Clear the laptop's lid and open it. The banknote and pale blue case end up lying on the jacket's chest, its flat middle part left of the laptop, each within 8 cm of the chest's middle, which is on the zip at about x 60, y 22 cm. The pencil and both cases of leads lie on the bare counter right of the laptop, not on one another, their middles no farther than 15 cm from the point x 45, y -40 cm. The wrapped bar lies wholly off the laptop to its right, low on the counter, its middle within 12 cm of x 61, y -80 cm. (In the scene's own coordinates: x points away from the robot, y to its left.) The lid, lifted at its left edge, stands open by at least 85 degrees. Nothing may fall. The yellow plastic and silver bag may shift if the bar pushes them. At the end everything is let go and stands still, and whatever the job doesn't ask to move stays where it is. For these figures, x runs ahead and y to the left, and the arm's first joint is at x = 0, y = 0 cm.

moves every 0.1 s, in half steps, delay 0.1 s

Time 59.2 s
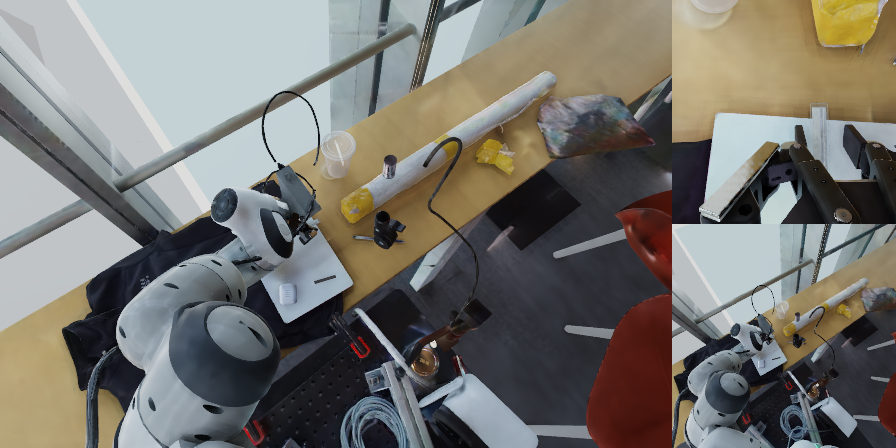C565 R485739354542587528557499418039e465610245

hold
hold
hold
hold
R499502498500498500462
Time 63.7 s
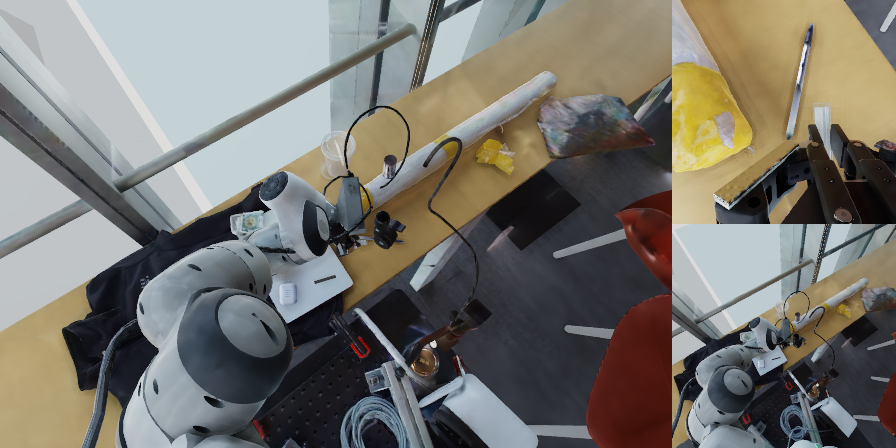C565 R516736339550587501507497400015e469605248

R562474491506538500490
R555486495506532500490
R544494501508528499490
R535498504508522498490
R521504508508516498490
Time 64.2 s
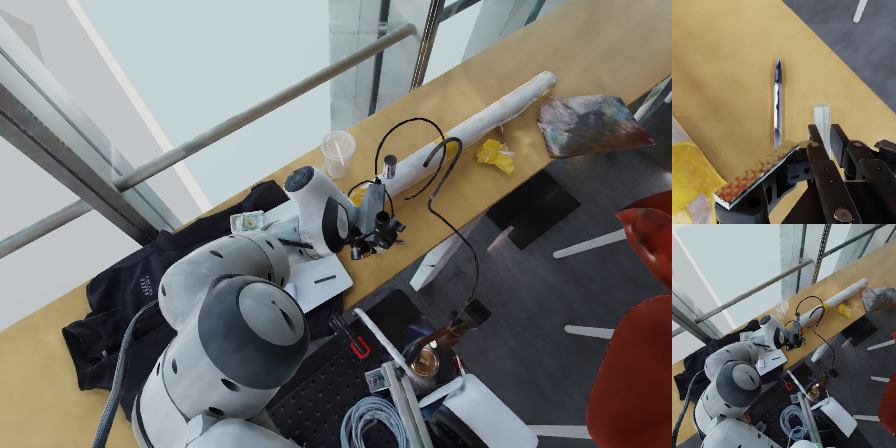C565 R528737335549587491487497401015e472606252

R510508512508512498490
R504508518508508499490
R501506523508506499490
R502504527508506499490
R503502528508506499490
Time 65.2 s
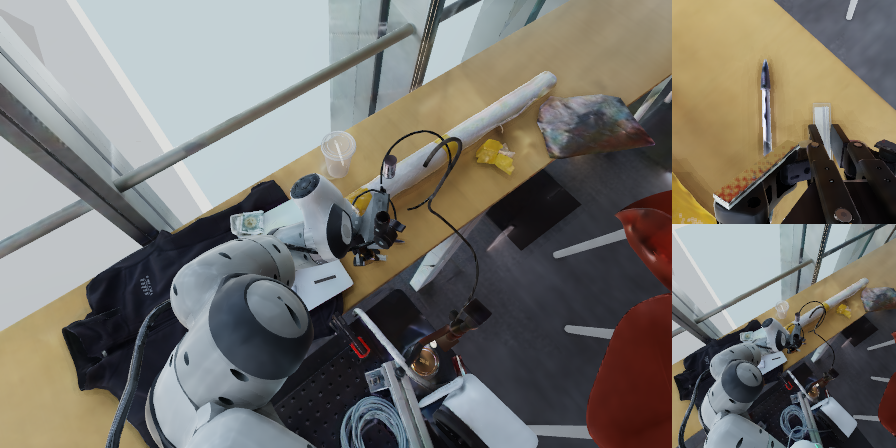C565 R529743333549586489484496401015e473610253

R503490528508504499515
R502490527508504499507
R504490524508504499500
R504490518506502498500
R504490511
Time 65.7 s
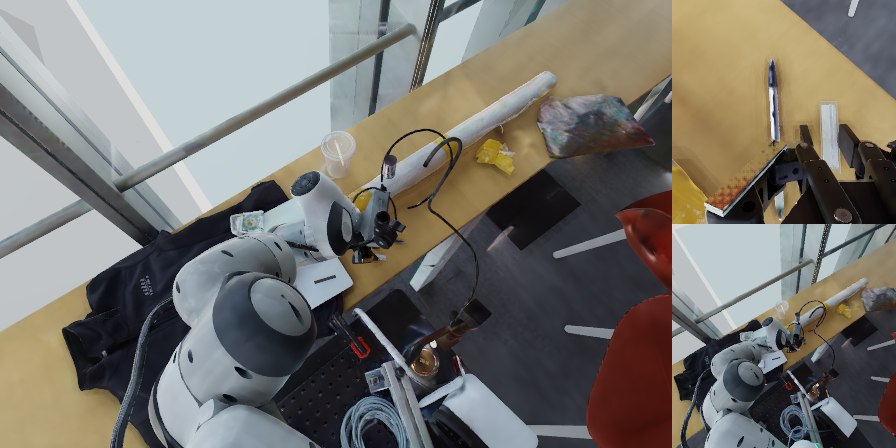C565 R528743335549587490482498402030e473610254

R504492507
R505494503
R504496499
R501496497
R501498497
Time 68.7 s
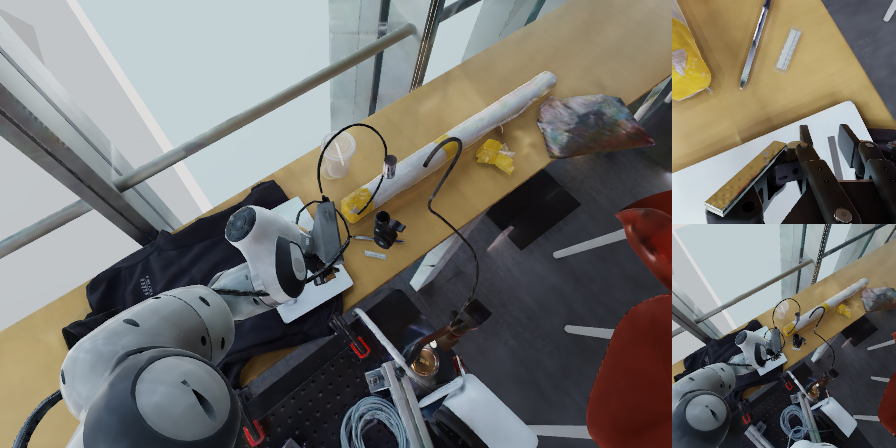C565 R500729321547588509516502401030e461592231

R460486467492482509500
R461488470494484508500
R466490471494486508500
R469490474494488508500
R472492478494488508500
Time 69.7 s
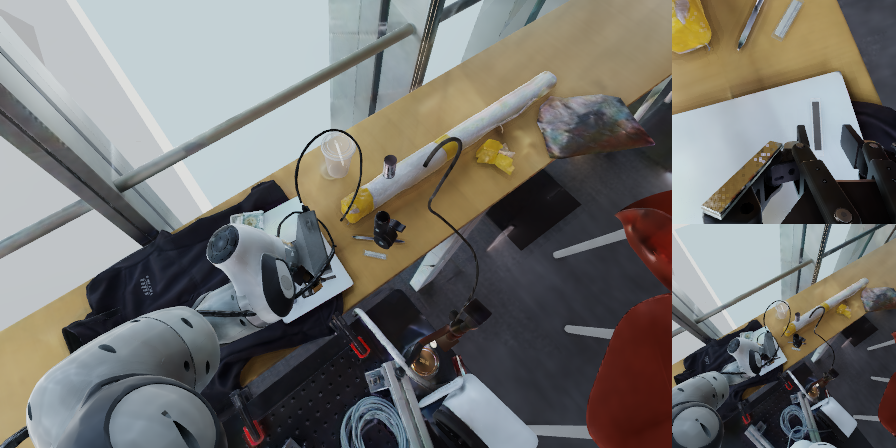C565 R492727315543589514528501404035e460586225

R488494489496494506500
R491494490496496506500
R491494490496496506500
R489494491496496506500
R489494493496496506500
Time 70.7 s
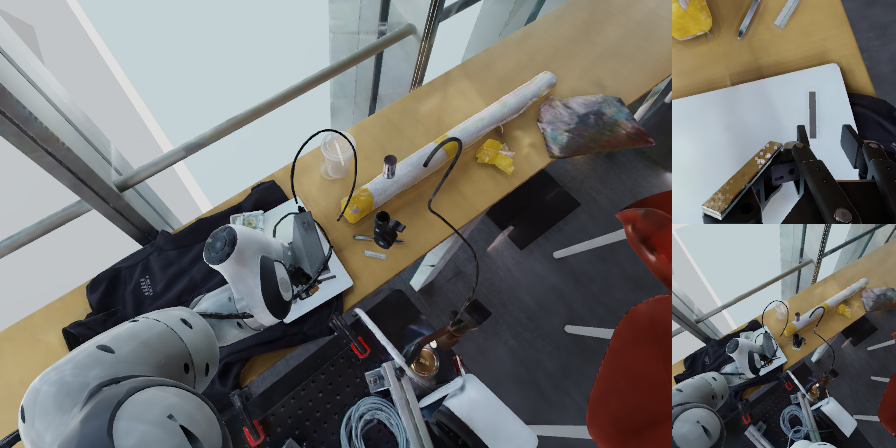C565 R489725314540591513531500405035e462583225

R503504501
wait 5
R513522506
R522538510
R531550513
R533552519
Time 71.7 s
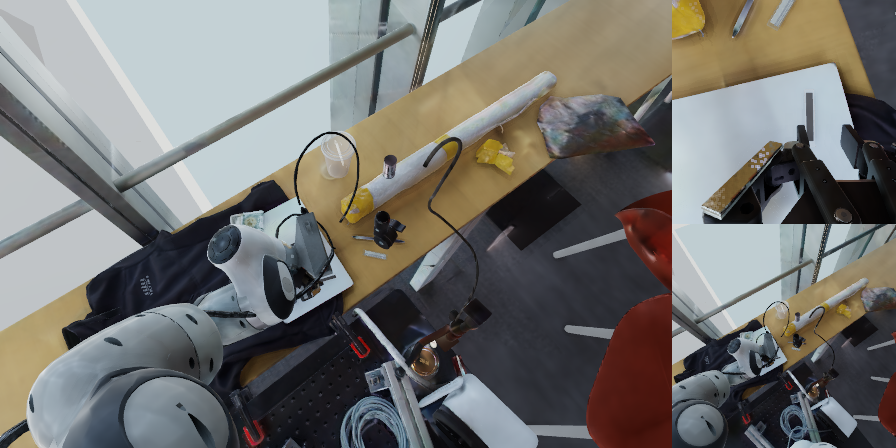C565 R491728313540591511530499405035e462584227

R530550522
R521544520506498500500
R512538517506498500500
R505534515506498500500
R502532514506498500500
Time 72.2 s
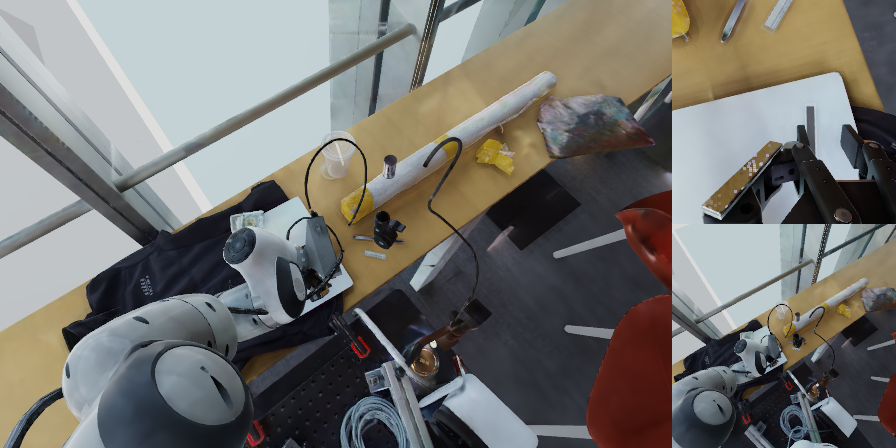C565 R495734314540591510530497405035e463588232

R502530514506498500500
R504530513506500500500
R506528513506500500500
R506522513507500502500
R504518513507502502500
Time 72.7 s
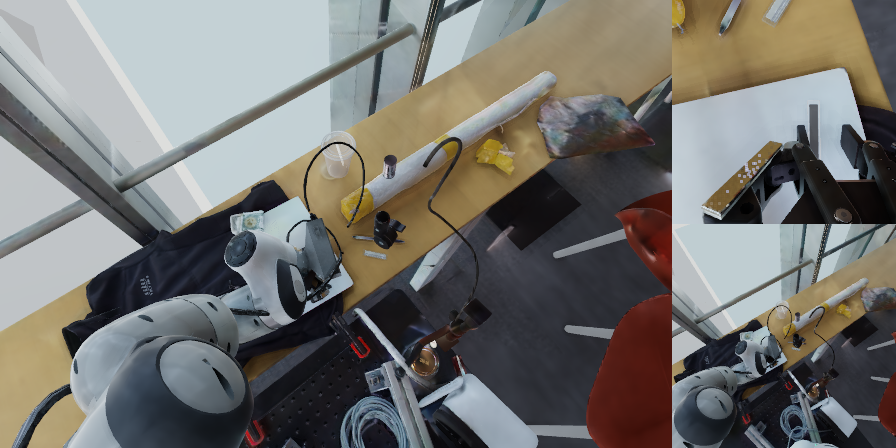C565 R495738314541591511531497405035e462591234

R504514511507502502500
R504510511507502502500
R503510510506502500500
R503510510506500500500
R502510508
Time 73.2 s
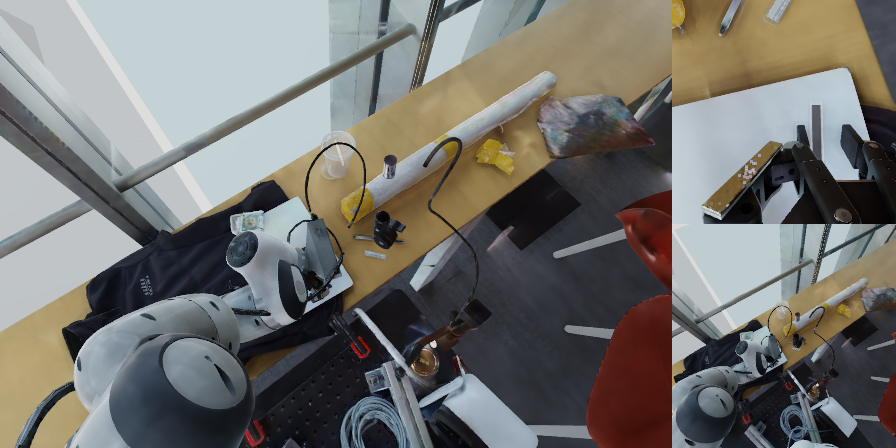C565 R495738315540591511530498405035e462592234

R502508506
R501504504
hold
hold
hold
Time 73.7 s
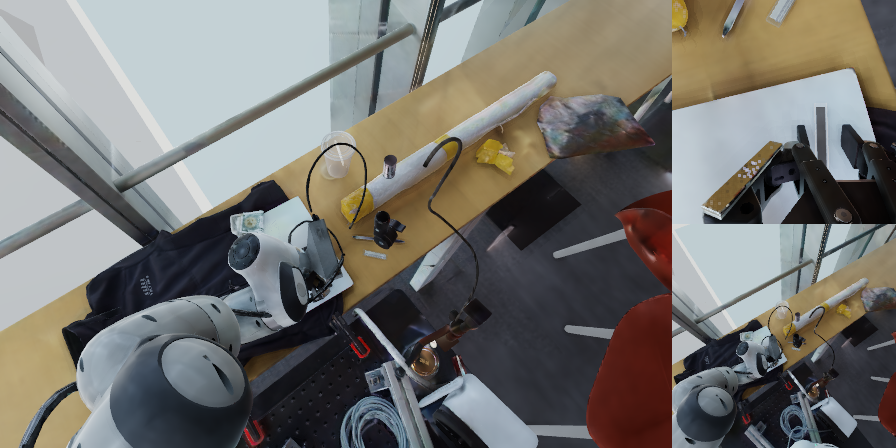C565 R496739316540591513530500405035e462593234

R500502500500500500465
R500502500500500500465
R501502497499500498469
R503502495499500498478
R503504495499502498488
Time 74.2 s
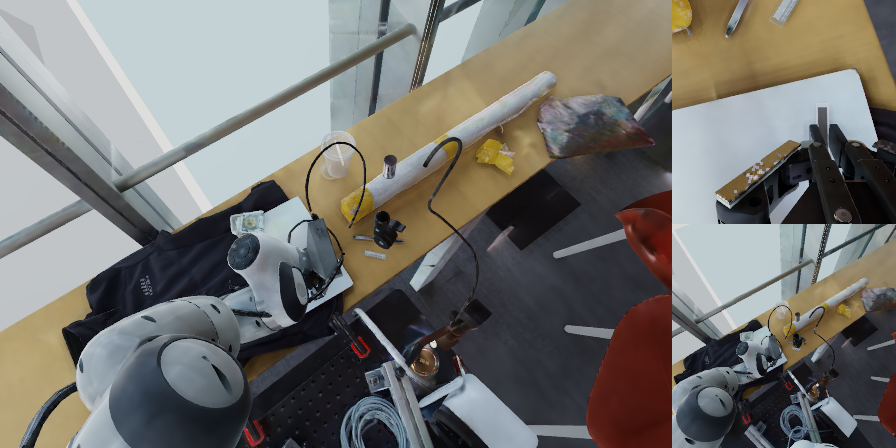C565 R495739316540591514531501405011e462593234

R503504495498502501490
R503504495498502501490
R503504495498502501490
R503504495
R503504495
R503504495
R503504495
R503504495
R503504495
R503504495
R503504495
R503504495
R503502495
R503502495
R503504495
R503504495
R503504495
R503504495
R503502495
R503504495
R510468499498504501490
R517432501498508501490
R545434509498520501490
R567440512496532501490
R560456504497532503490
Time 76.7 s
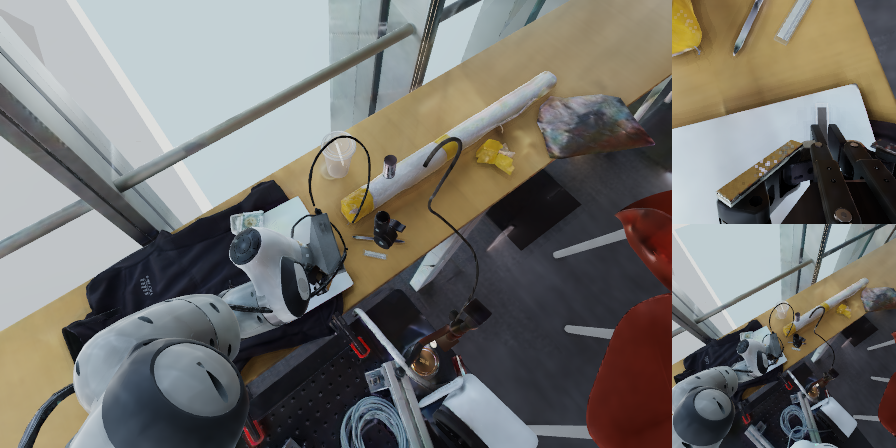C565 R499735319542590513528501404010e462593234

R567474506497538505490
R571484511498544507490
R565488513498542507490
R572492521497542505490
R573496525497542503490
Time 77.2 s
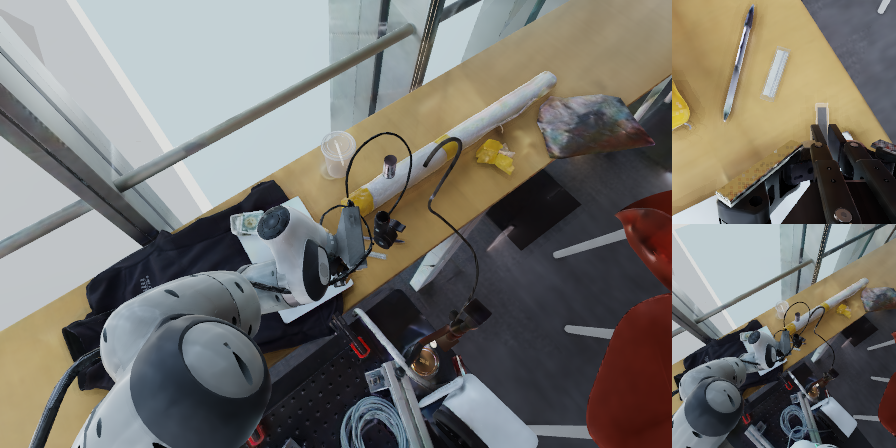C565 R513733321543590504508501400010e465592239

R567498525499540503490
R558508523499534503490
R546514519501530502490
R534516514501526502490
R520512508498520501490
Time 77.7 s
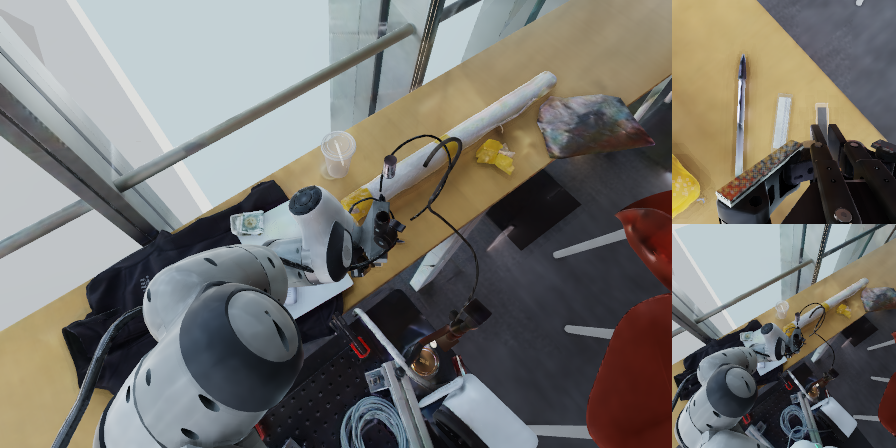C565 R526736325543590496488501401010e470596248

R506514504499514503490
R497514503499510503490
R494514502499508503490
R496512501499508503490
R499510503499510504490
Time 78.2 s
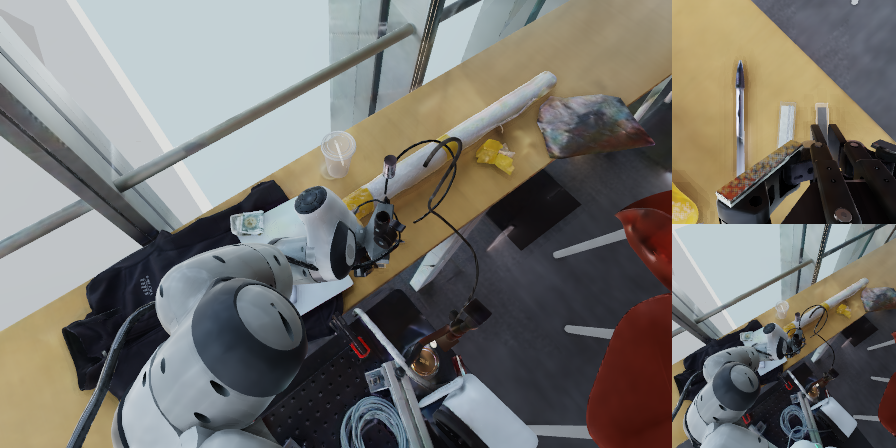C565 R527740326543590494486500401010e471600250

R499510503501510504490
R499508504501510504490
R499502504501508504490
R499496504501508504490
R498492507501508504515
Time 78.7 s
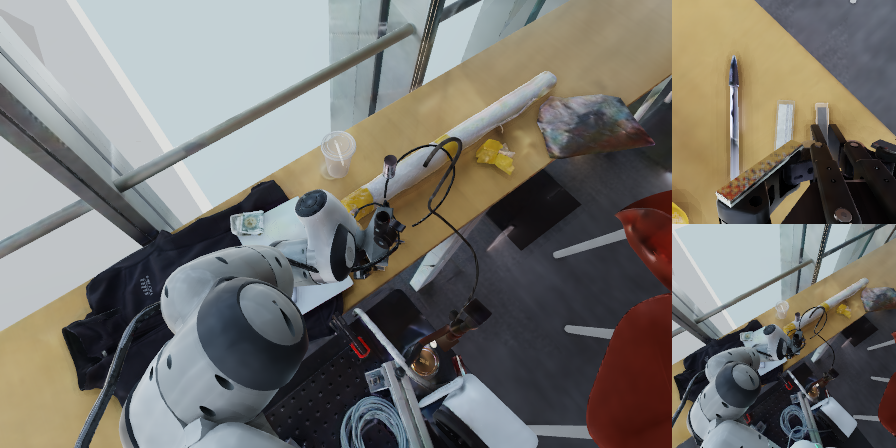C565 R527743325543590493485500401010e471603251

R498490507501508504515
R497490505501508504515
R497490505501508504506
R499490503501506504500
R497490499
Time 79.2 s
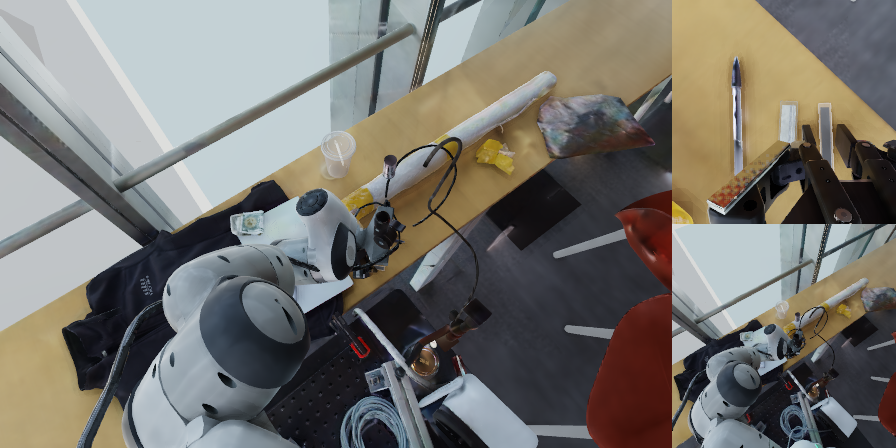C565 R527743326543590494484501401026e471603251

R494490496
R492492496
R494492494
R498494492
R501496491
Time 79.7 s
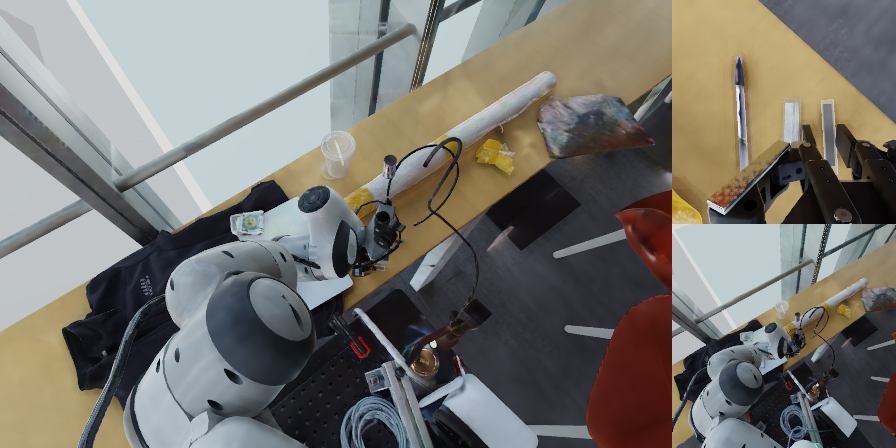C565 R526742327541591494482501402026e473602252

R504498492
R504498494
R503500497
hold
hold
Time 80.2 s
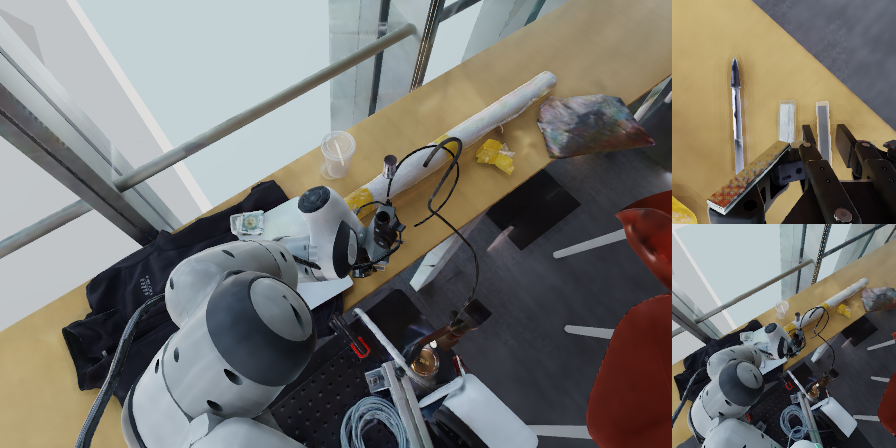C565 R527742326541591493482500402026e473601252

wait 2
R483462505
R467426508501498502500
R442422516500496506508
R422430519499494509508
R416450519499492511506
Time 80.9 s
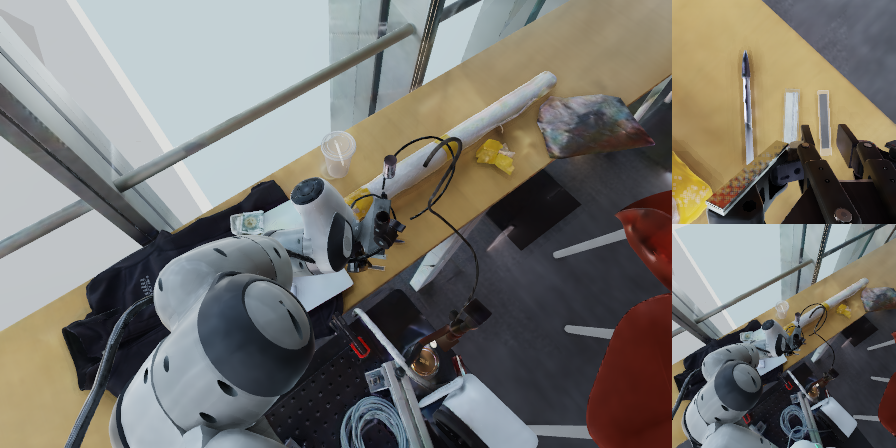C565 R521735328540592493483500401031e472597250

R416468521499490511508
R416482525499488511508
R412490528499488511505
R407492530499486511507
R405492532499486511507
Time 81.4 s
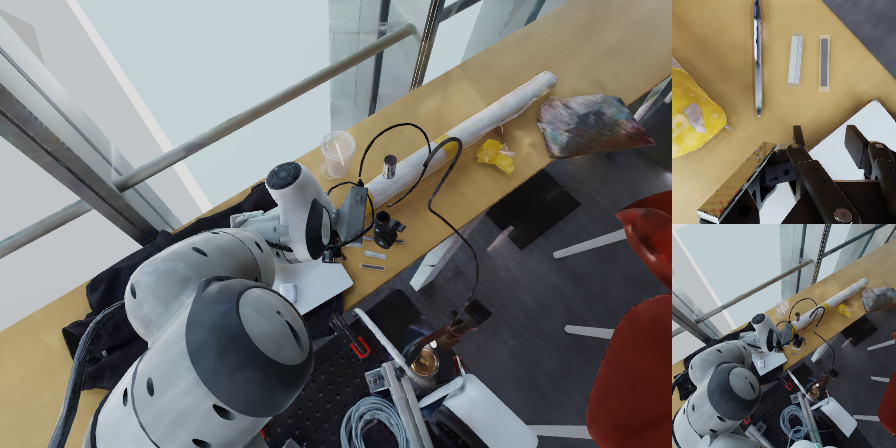C565 R505729332532595495488499401042e472590247

R403492533500486513506
R402492534498486513508
R403494531498486513508
R403494533498486513505
R403496533499486515508
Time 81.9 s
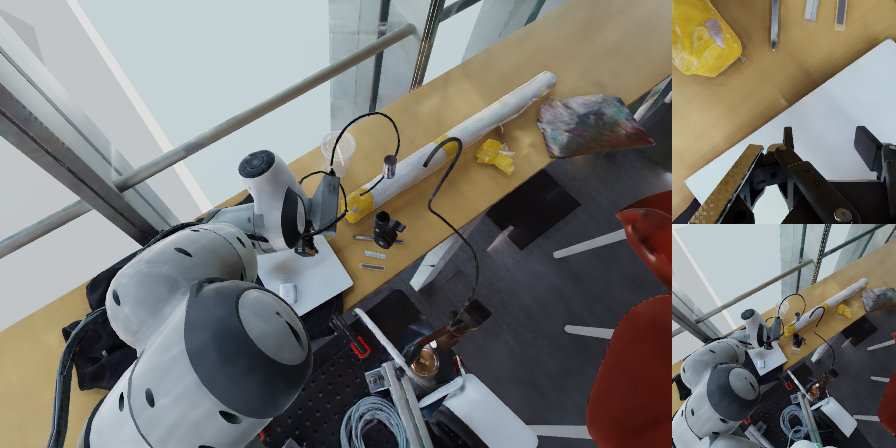C565 R487726337525597498494499400057e472590246

R402498534497486516508
R402498534497486516506
R402500534497486516507
R402502534497484516507
R402506534497484516508
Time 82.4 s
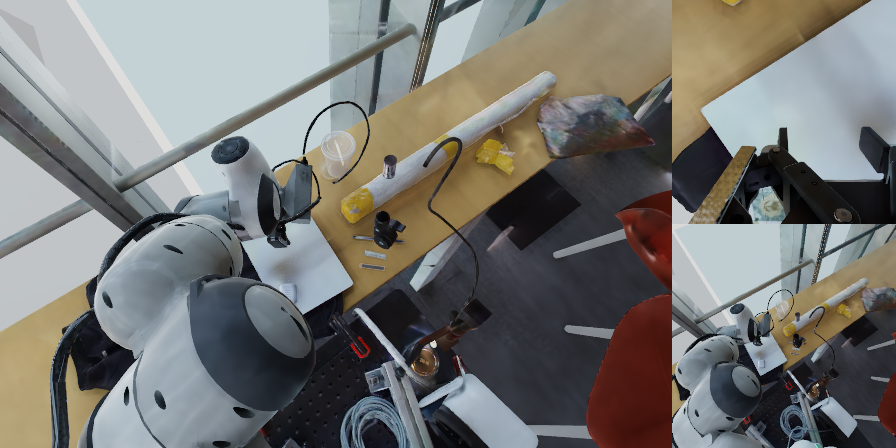C565 R469723343517599500500500400069e472590247

R402508534497484516508
R402512536499484515508
R406518534498484513508
R429526527499486509500
R438530522499486509508
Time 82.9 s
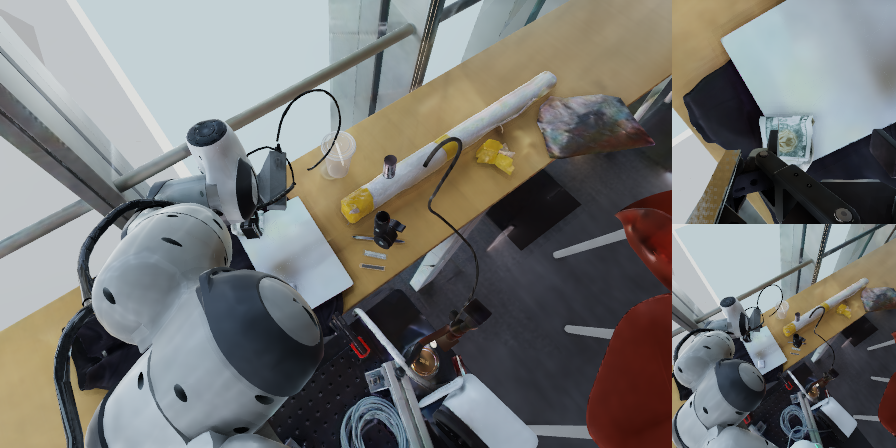C565 R452718348507600500507500400080e474591249

R445534520498488507508
R447534517496488508507
R450532516496488508500
R456532512498490507500
R461532510498490507500
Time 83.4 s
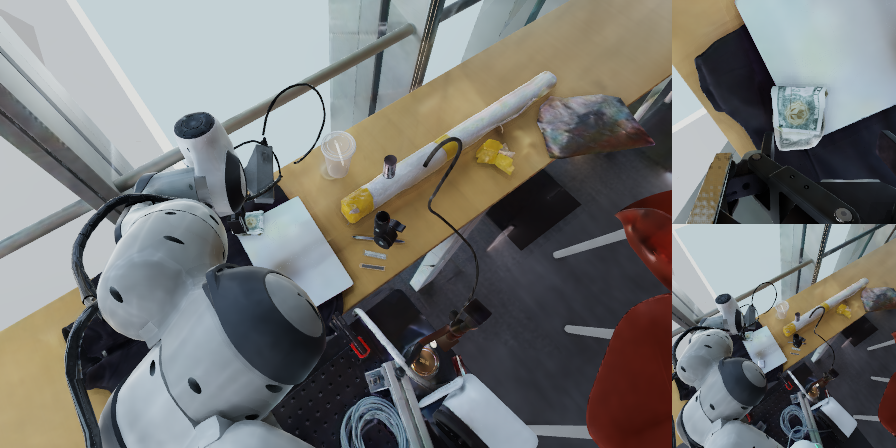C565 R444718351504600501510500401088e474595251

R464534507497490505500
R464534505497492505500
R464534505497492505500
R465534503497492505500
R471536501497492505500
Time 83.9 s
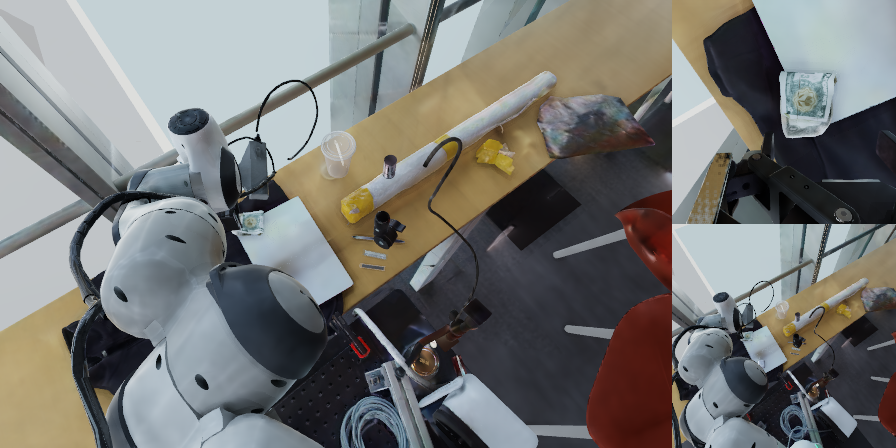C565 R440717353502600501512501401088e474596252

R477536499497494503500
R480536498497494503500
R482536497497494503500
R484536497497494503500
R484536495497494503500
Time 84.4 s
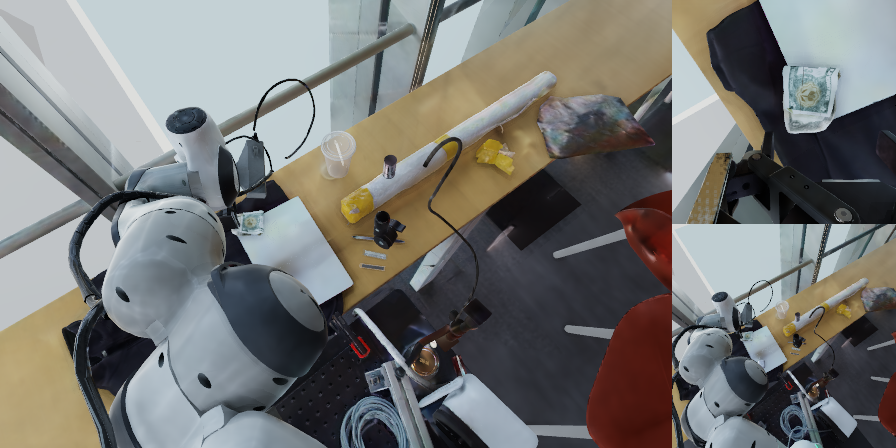C565 R439717353501600501513501401088e474598252

R486534496497494503500
R491526499
R494514502
hold
R501494502
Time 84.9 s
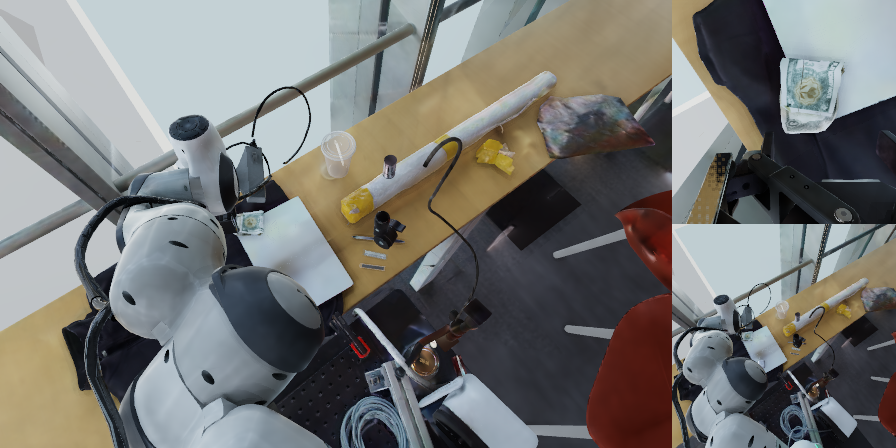C565 R437723353500600500515500401088e474602253

R503490501
R502492499
R503494495
R503496495
R503496495
R503496495
R503496495
R503496495
R515522500500506500500
R527546504499510498500
R534562508500512500500
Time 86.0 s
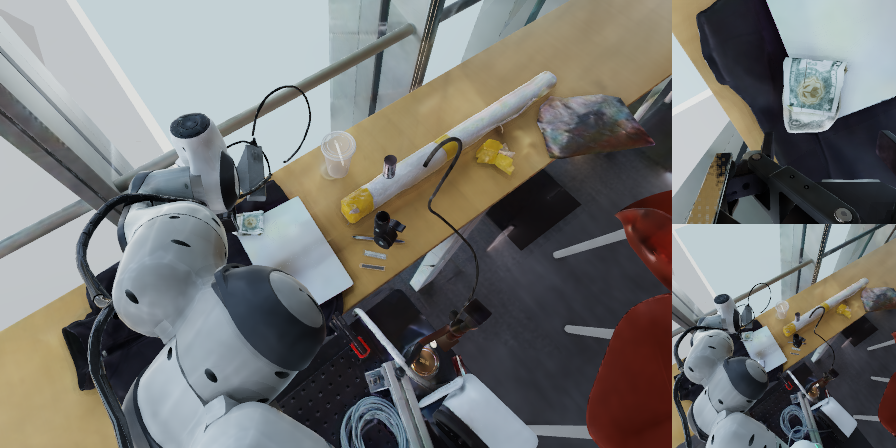C565 R438723353500600499515499401088e474603253

R530560514502512499500
R520562517504510499500
R508560518506508500500
R498556520506506500500
R495550523507506502500
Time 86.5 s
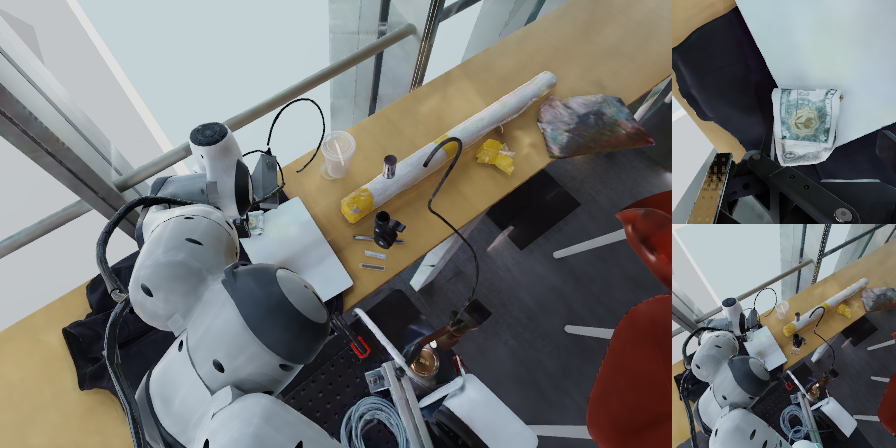C565 R444730352501600497511497401088e475606255

R491546524507506502500
R491542526509506501500
R491540524509506501500
R490538522509504501500
R490538522507504502500
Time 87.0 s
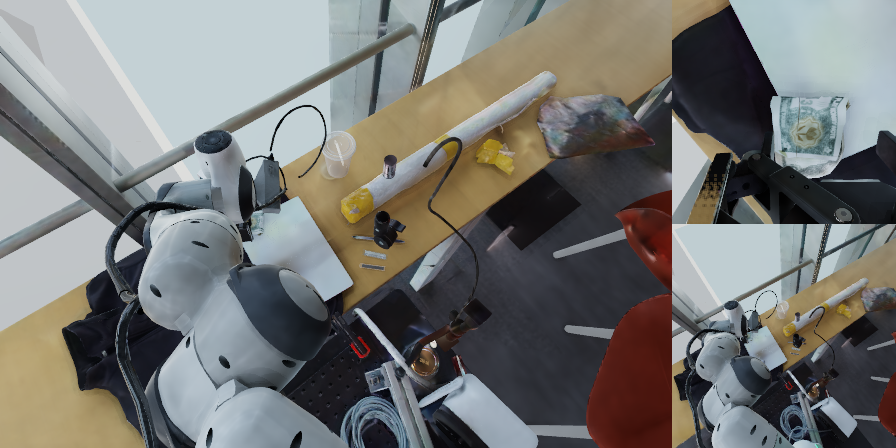C565 R444735352501600497510497401088e475610256

R490536522507504502500
R491530524507504502500
R491526524507504502500
R490522522507504502500
R490520520507504502500
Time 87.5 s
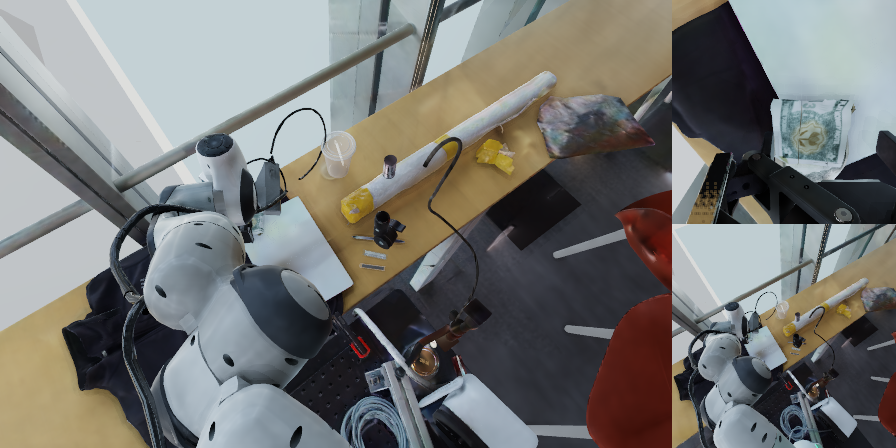C565 R444738352500600497510497401088e476612256

R492520520506506500500
R492520520506506500500
R493518517506504500500
R495514512
R498508507
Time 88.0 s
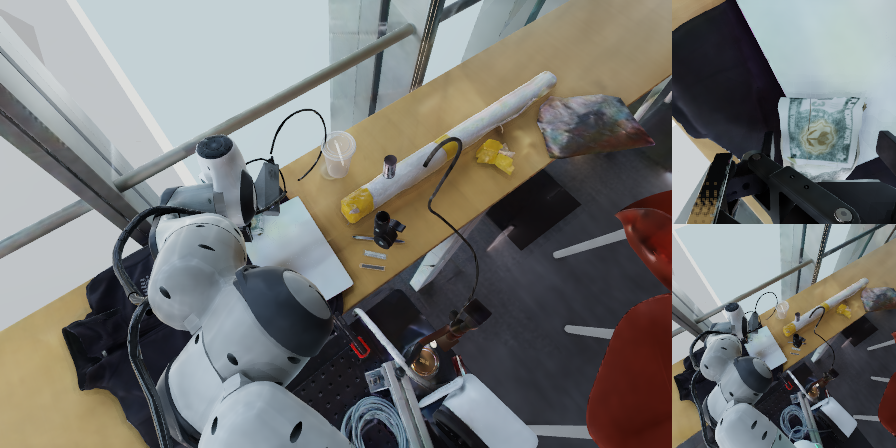C565 R443740354500600499508499400088e476614257

R499500504
R501496502
R502494499
R503496497
R503496497
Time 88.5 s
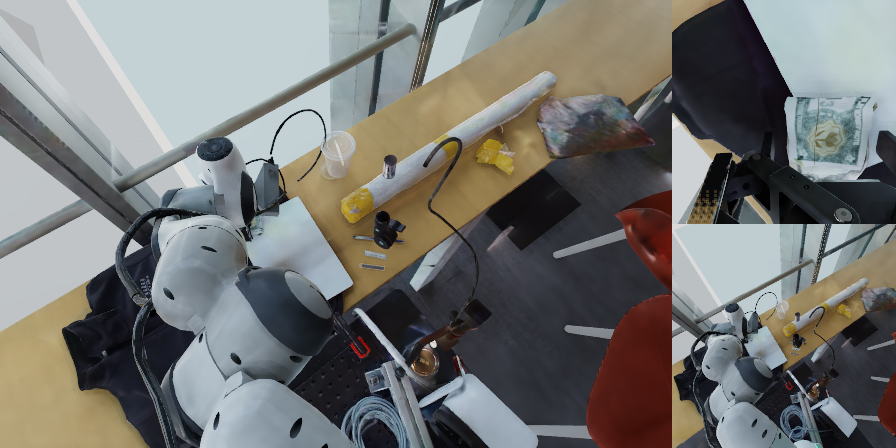C565 R442741355500600500508500400088e476615257

R503496497
R503496497
R503496497
R503496497
R503496497
R502496487
R502496479
R504496467
R506496460
R504494461
R506492460
R505492465
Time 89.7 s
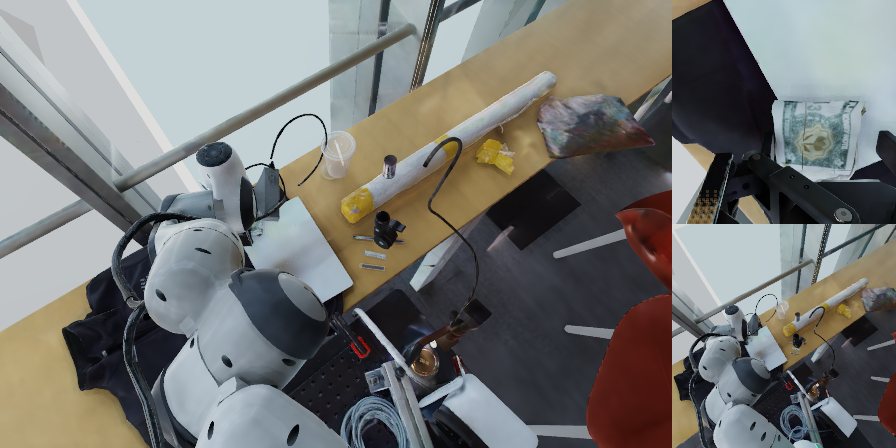C565 R443741352501600500507500400088e475613256

R508492466
R507492468
R506492473
R503488478
R501484483
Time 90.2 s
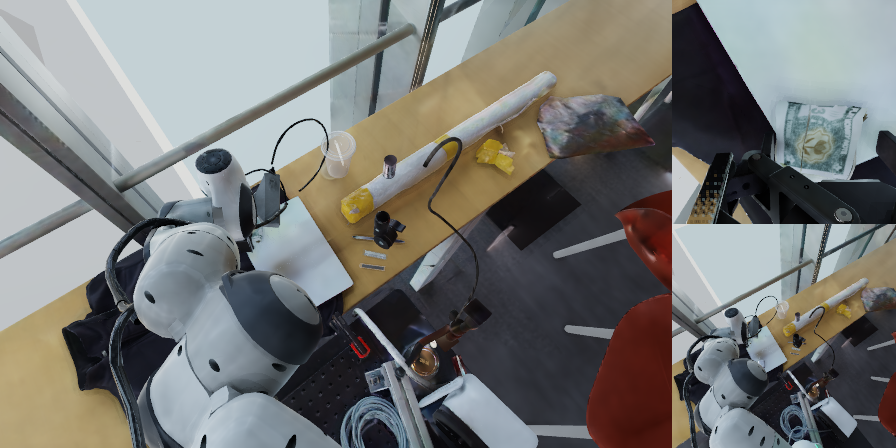C565 R444741348502600500507500400088e473610254

R500484487499498504469
R499486490499498504469
R499490490499498504472
R499494490501498502482
R501498489499496503487
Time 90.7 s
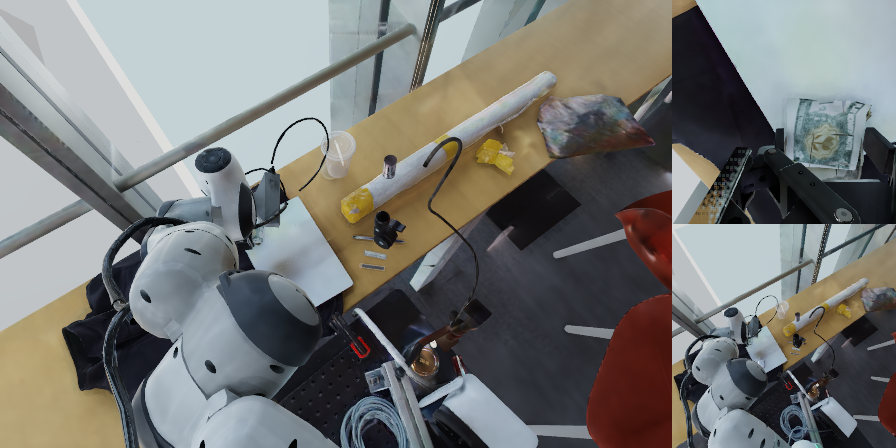C565 R444739348501600500507500400070e473608254

R500502487499496503488
R505508488499498503493
R502504493
hold
hold
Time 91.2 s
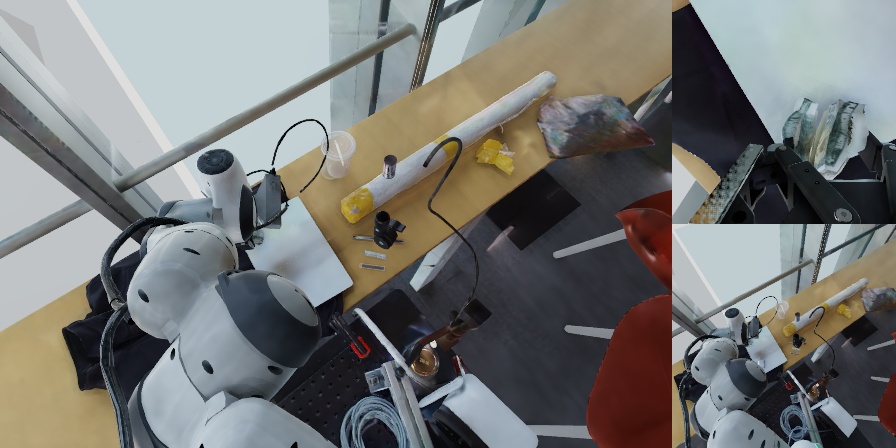C565 R444740346500600500508500400057e473607253

hold
hold
hold
hold
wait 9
R501496502500500500483
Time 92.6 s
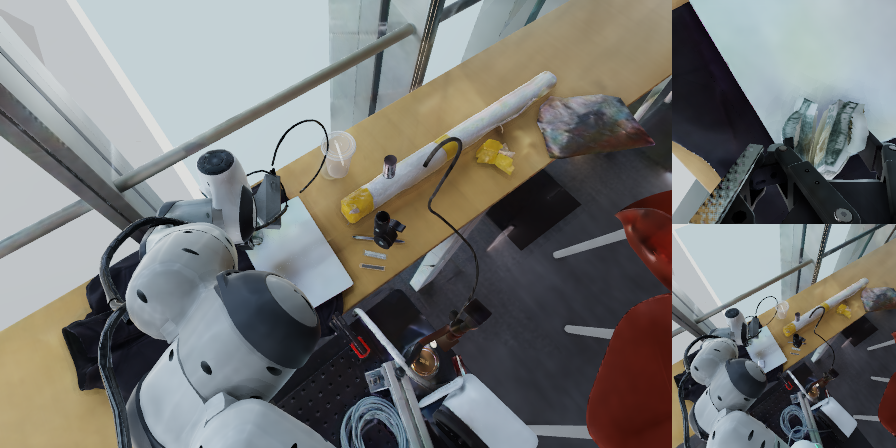C565 R444739346499600500508500400057e473606253

R501494502500500500483
R501494502500500500460
R502498499499500498460
R501500497499500498460
R503502497499500498465
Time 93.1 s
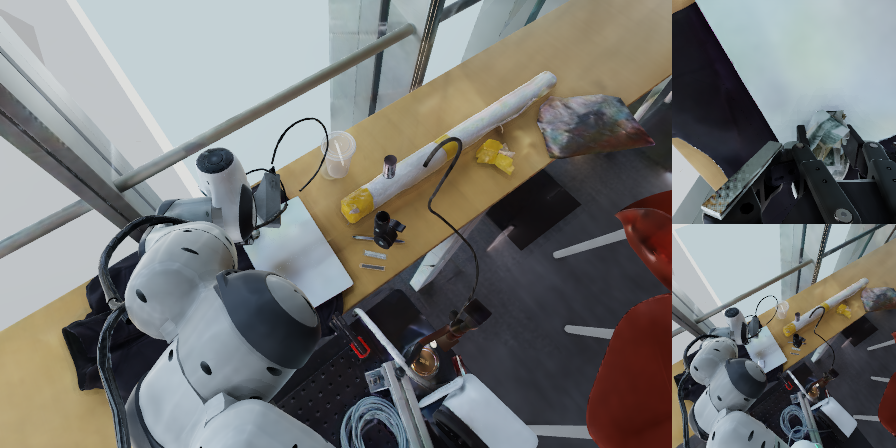C565 R444738347499600500508500400034e473606253

R503506495499500498467
R503506495499500498468
R503506495499500498468
R503506495
R503506497
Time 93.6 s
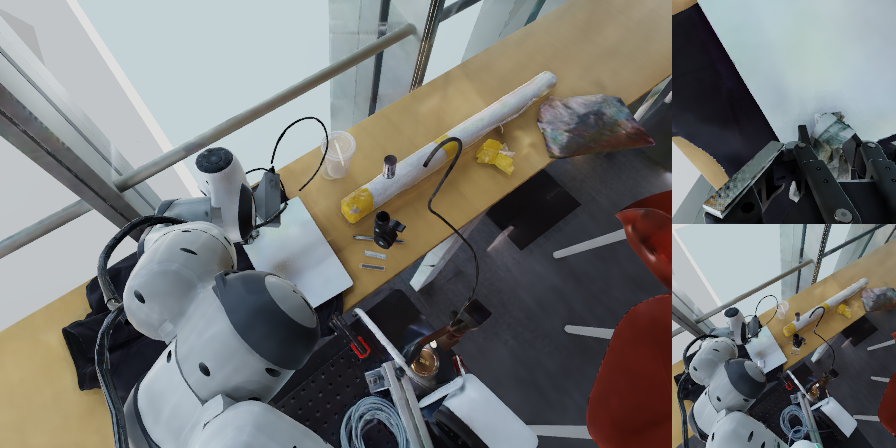C565 R444738347500600500508500400032e473606253

R503506497
R501506497
R496470489
R489436480
R470436457
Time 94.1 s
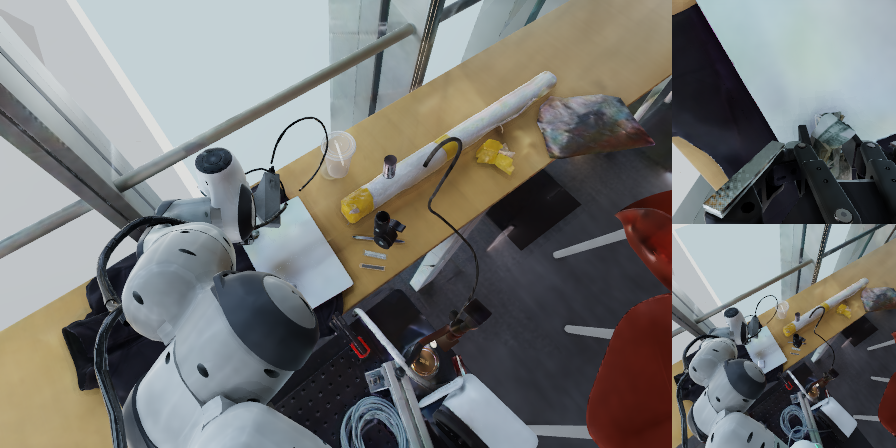C565 R444737346500600500508500400032e472605252

R451442440
R439456429
R456468447
R457478451
R456480455
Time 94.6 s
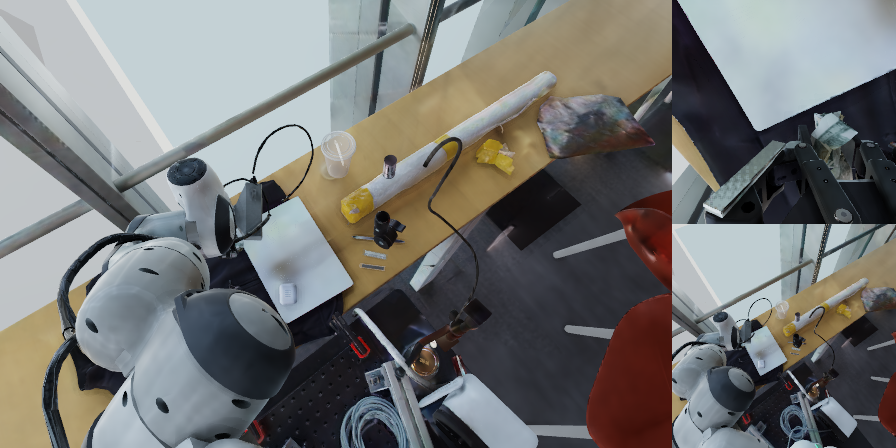C565 R435732334501600498510498400031e468598245

R449482451505504503490
R455480464505504503490
R447480460506504504490
R442480456506504504490
R435480449506504504490
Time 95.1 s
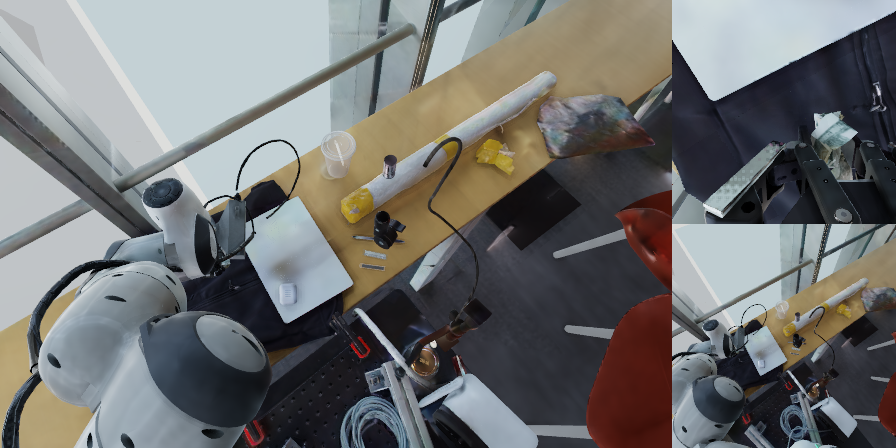C565 R428733323502600498510498401031e464596239

R444480461504504505490
R440480456504504507490
R439482454504504507490
R433482448504504507490
R441482460504504507490
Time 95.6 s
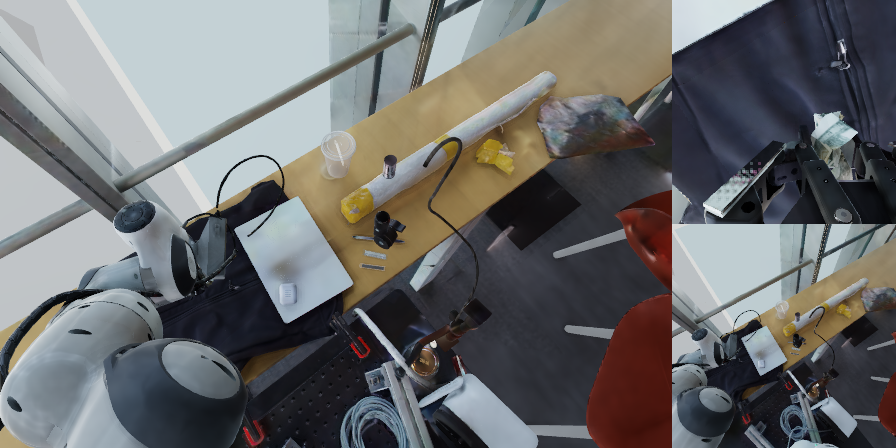C565 R418733312503600498510498401031e460594232

R438482457504504507490
R435482454504506507490
R429482447504506507490
R438482459504504507490
R437482455504504507490
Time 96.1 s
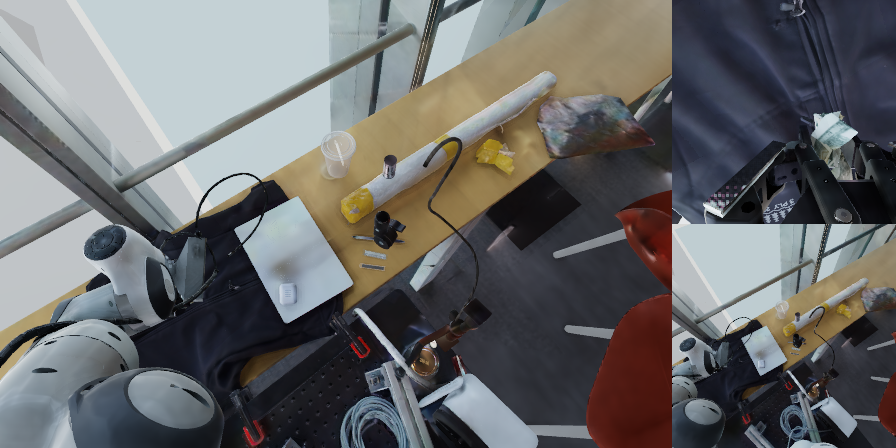C565 R409734301503600498510498401031e457594225

R435484454504504507490
R429484447502504508490
R439484461502504508490
R440488465504504507490
R445492472504504507490
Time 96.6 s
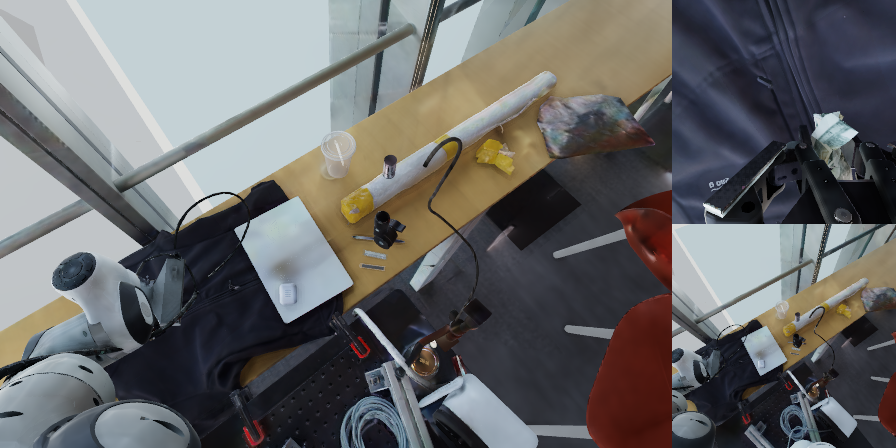C565 R399734289503600499510498401031e455594219

R447496477504504507490
R450498482504504505490
R458498494504504505490
R466506507504504505490
R471512514504504505490
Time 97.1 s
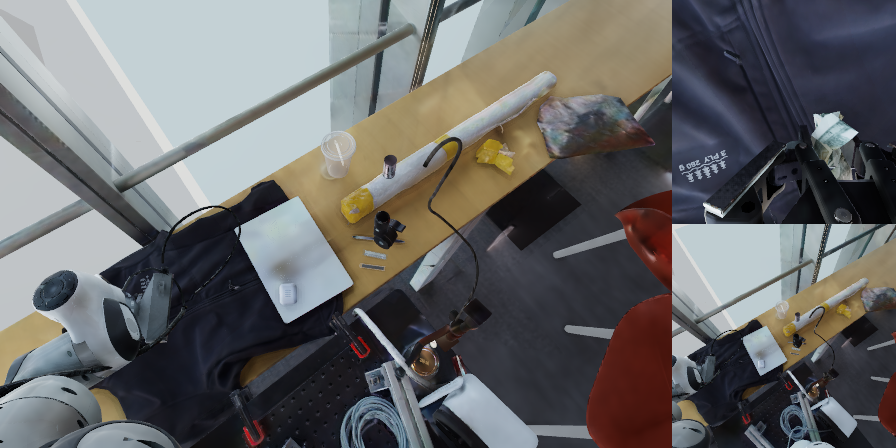C565 R395734282503600498509498400031e454594215

R473518519504502505490
R471520520504502507490
R469522521504502507490
R467522521504502507490
R467520521502504508490
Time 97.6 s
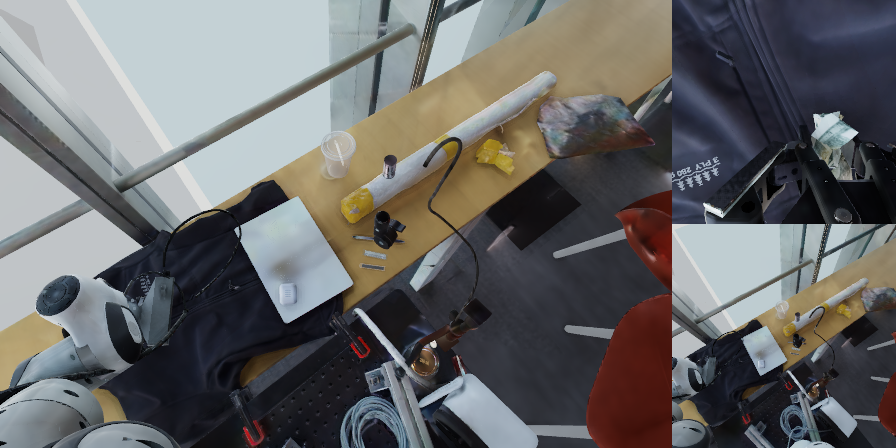C565 R395738281504600499510498401031e453596215

R465514522503504510490
R466506524503504510490
R465502522503504510540
R467500521503504510540
R467498521503504510540
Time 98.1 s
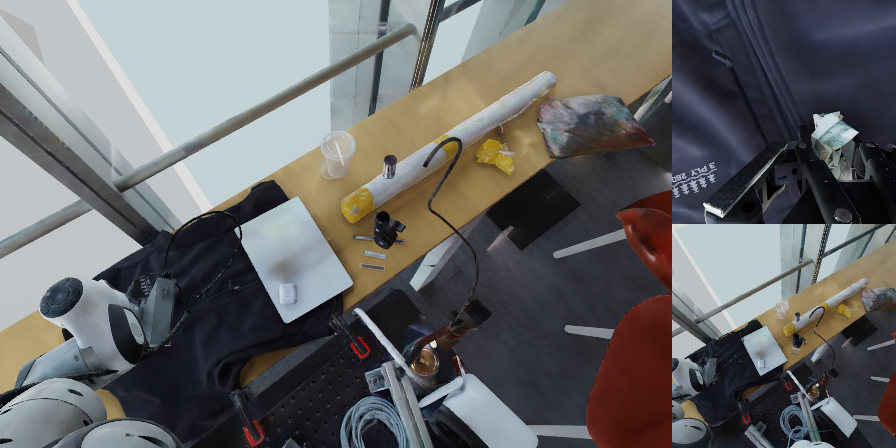C565 R395739282503600499510499400035e453598216

R474500517502504508540
R483502512501502504540
R492502507501500502531
R496502501500500500522
R499502498500500500512
